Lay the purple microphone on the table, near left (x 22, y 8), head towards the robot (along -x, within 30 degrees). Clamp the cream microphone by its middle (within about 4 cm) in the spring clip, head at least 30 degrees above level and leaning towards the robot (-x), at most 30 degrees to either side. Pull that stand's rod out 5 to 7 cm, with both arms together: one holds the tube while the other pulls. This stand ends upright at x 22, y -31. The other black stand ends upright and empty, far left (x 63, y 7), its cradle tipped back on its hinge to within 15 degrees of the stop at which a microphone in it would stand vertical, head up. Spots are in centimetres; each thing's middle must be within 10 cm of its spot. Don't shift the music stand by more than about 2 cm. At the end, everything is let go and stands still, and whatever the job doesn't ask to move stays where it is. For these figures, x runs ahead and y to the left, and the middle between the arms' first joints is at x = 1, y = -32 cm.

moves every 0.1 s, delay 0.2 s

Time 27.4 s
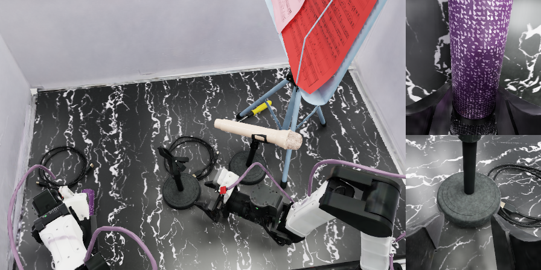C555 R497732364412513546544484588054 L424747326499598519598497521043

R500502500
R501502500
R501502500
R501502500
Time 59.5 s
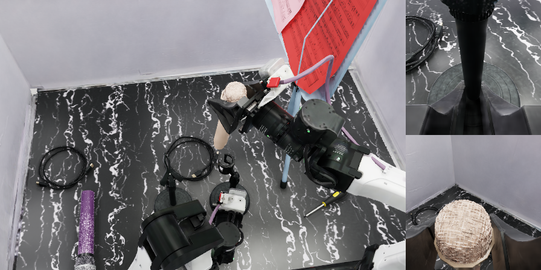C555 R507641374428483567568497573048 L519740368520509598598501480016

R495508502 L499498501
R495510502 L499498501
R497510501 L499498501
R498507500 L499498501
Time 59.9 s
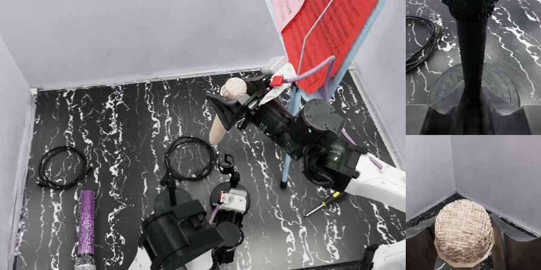C555 R506639375429479567569499573048 L519740368520509598598501480016

R499505500 L499498501
R500503500
R500502500
R500502500
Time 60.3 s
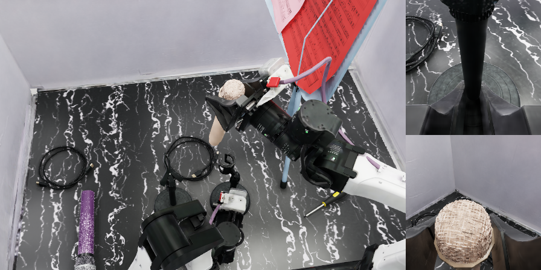C555 R505640375429480567569499573048 L519740368520509598598501480016

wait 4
R507500491
R515499482498499498490
R531499468497499496490
R546492454496498497490
R558491447496498497490
R562496448496499496490
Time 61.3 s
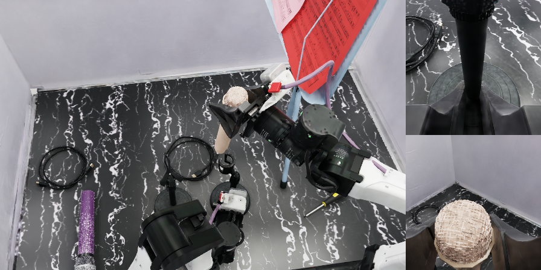C555 R509643371427485567568498573048 L519740368520509598598501480016

R557510458495500494490 L501494501501499497490
R548523467494500491490 L503489502502499495490
R533528480494501490490 L503467505504499493490
R522526488495501491490 L502445508505500492490
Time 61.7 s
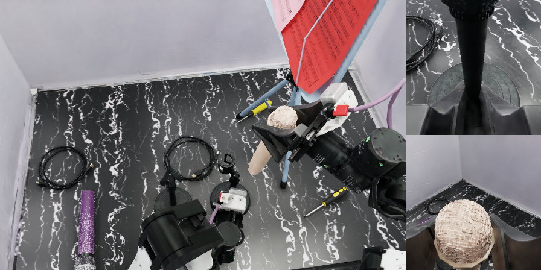C555 R528637354426484565566500575048 L519740368520508598598500480016

R511519494497501493490 L500423512506501492490
R504514497498500495490 L500402517509502491490
R501508498499500496490 L496386525510503491490
R501504498 L495382529510505494490
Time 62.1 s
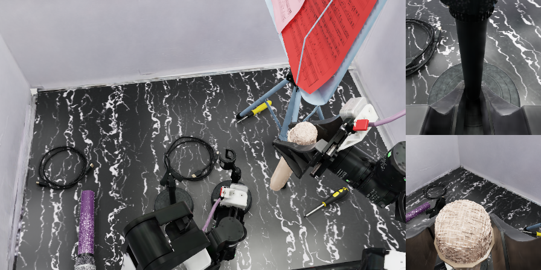C555 R535642350425491566566499575048 L520733368521511597598499479016

R501502498 L494382529509507497490
R501501498 L494384526509509499490
L492389524509510501490
L490391523509510502490
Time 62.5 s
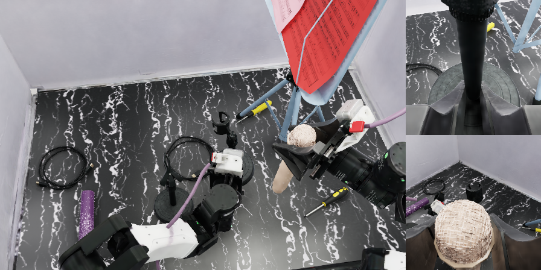C555 R535644350425494566566498575048 L518704377523506597597492477016

R501498500 L478400524510509502490
R501498500 L467405526511507502490
R501497500 L448420529513505502490
R501497500 L435428531515503502490
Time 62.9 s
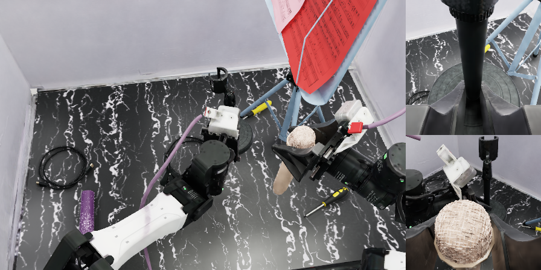C555 R535645350425495566566498575048 L514682386530509595595492471016

R501498500 L426435533517502502490
R501498500 L424435534519502503490
R491498502503498499490 L426430535522503503490
R480499504506496497490 L430428537524504504490
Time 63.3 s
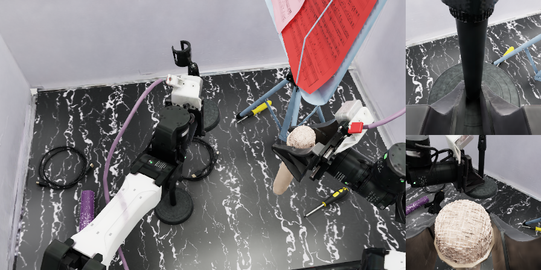C555 R535645350425495566566498575048 L492679398526516595597492475016

R460501510512491492490 L433436540524504506490
R444501514517487490490 L434446540523504508490
R433505518521484488490 L437457539523505510490
R432501518524482490490 L439461538524505511490
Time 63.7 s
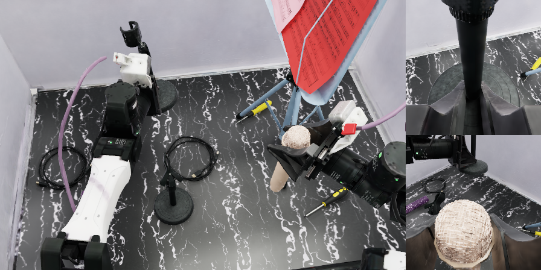C555 R531646351423495563563492577048 L466676410522517596597489480016

R436495517526479493490 L443468537526505512490
R441484515528478498490 L445472537528505513490
R442483515528476500490 L448479536530505514490
R442488514527475500490 L448484537530505516490
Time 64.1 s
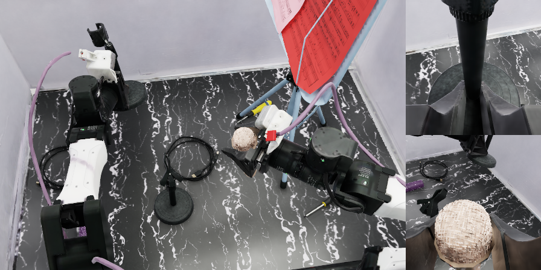C555 R510657358413503550547471583048 L445689421520522595597485483016

R444493513525473501490 L447487537530504517490
R446496511523471502490 L445489538530504518490
R450496507520469504490 L448486537530503518490
R454496504517467504490 L450482536531503519490
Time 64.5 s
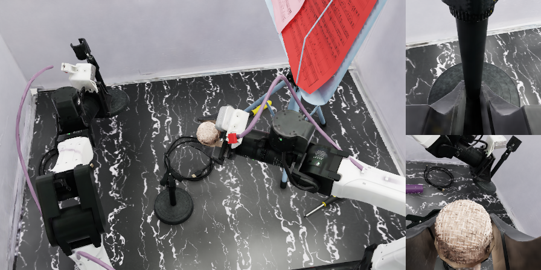C555 R492661365405502530526454585048 L429709430521523595597483483016

R461496500512466505490 L463478529531504520490
R468497497508466504490 L475476524531504520490
R477499494505467503490 L484473519530505520490
R482502493503469502490 L489472517529505520490
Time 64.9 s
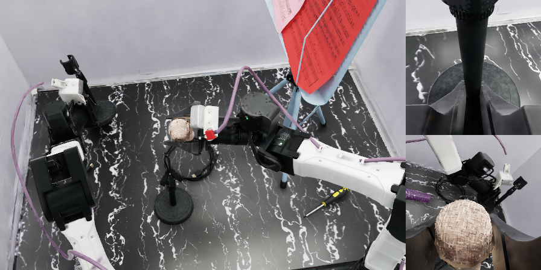C555 R477666369400501502501447585048 L417729436519522596597482484016

R489503493501473501490 L490473514526504519490
R494505494500477501490 L489476512523503517490
R499504495499482500490 L490492507516502514490
R501501497499487500490 L491509504510501511490
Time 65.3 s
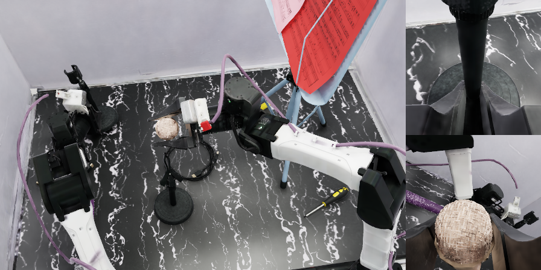C555 R471669369403500476480446582048 L416738439522517596597485481016

R502498499500491501490 L491507502507501510490
R503497501500495501490 L491505501505500509490
R503498503500497501490 L492505499503500507490
R502499505 L492505499503500506490
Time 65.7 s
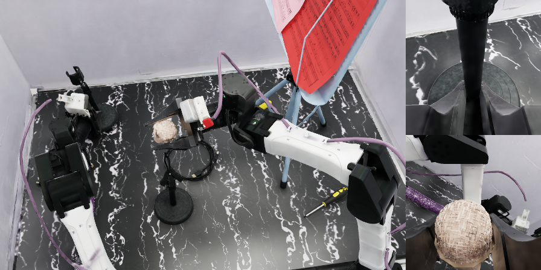C555 R470670367407500464470447579048 L416739440522510597597491478016

R502499506 L492505499503500506490
R501499506 L492504499502500506490
R500499504 L492504499502499505490
L492503499501499504490
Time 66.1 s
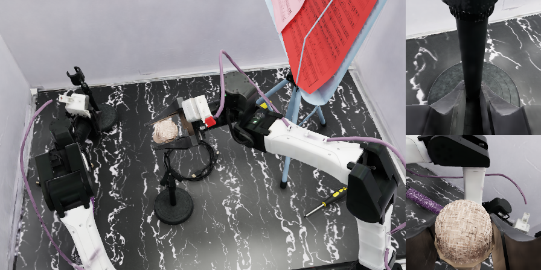C555 R471669368407500462469447578048 L416739440523509597597493478016

L493502499
L494502499
L495501499
L497501500
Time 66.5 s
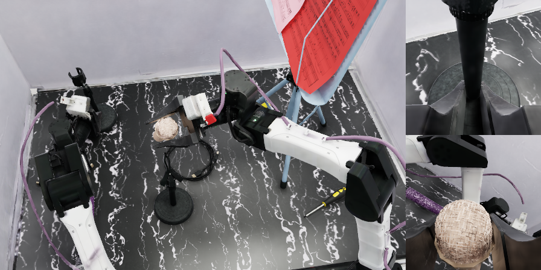C555 R471669368407499462469447579048 L415740440524508597597498476016

L498501500
hold
hold
L499501500499499499534
L499501500499499499534
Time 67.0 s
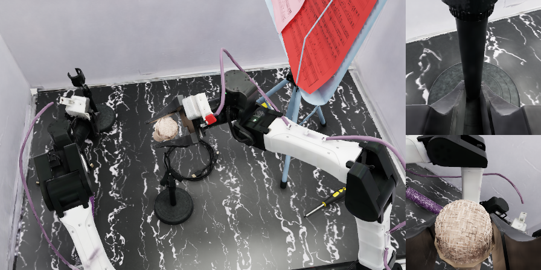C555 R471669368407499462469447579048 L414740440524508597597499476016

L499500500499499499531
L503495501
L505495502
L505495501
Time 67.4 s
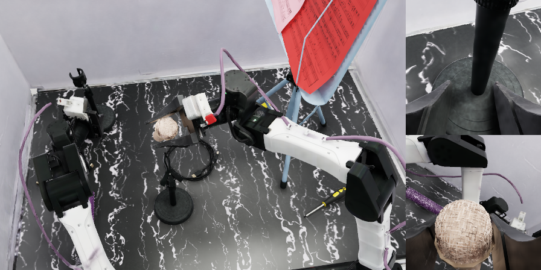C555 R471669368407499462469447579048 L413741439521510597598496479049

L505495501
L505495501
L505495501
L501492487
L496489471
L494486458
L490483450
L496472461503496502528
L506461474504492504528
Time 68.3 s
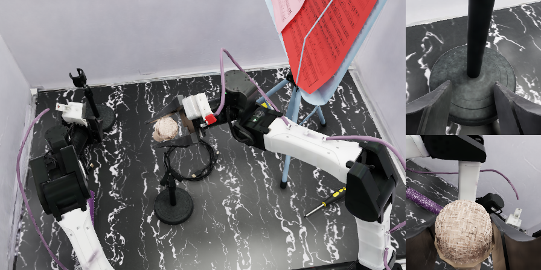C555 R471669368407499462469447579048 L412742432521512597598494480049

L519443475506483507520
L526430470506476508500
L531431454505471508500
L526436443505467508500
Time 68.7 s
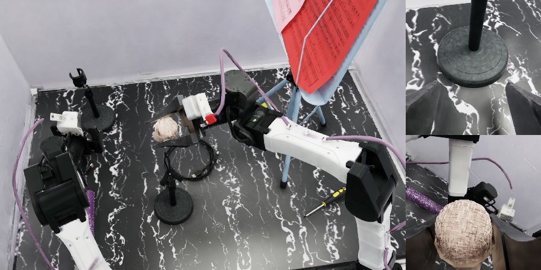C555 R471669368407499462469447579048 L413737420510516598599494490076

L519453430503466506500
L516469421501465505500
L517482416499469504500
L518489414499473504500
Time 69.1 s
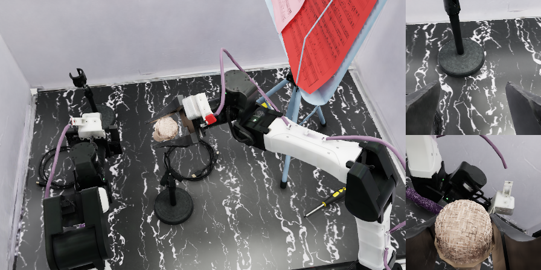C555 R471669368407499462469447579048 L427717403486511598599502514076

L519495418499479504500
L519502421498483505500
L522509430496491505500
L524514435494496506500
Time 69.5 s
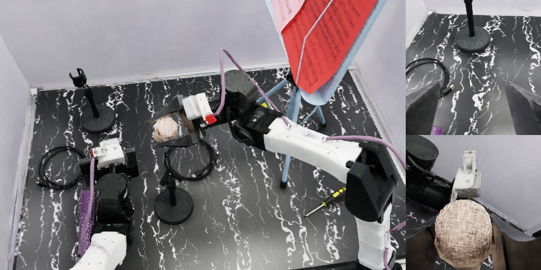C555 R471669368407499462469447579048 L438709379468507594595505532076

L527514442494504508500
L532514447493510510500
L536508457497514508500
L540502465500515507500
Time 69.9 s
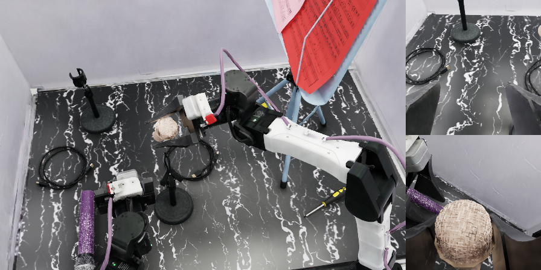C555 R471669368407499462469447579048 L451705359473501596596504527076

L541498474502513502500
L541491478505511497500
L533486486506504492500
L528485493506500490500
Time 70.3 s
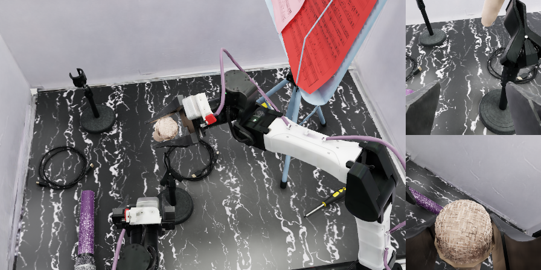C555 R471669368407499462469447579048 L468702348497496600600504504076

L521490504504494492500
L516493511503491493500
L511495513503491494500
L508492514504492494500
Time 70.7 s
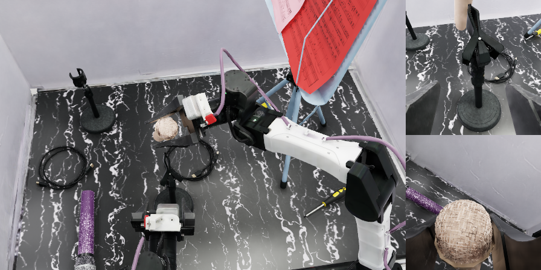C555 R471669368407499462469447579048 L478701346499494600600503501076

L504488511505494492500
L500485509505495491500
L500486505504497492500
L499488503503499494500
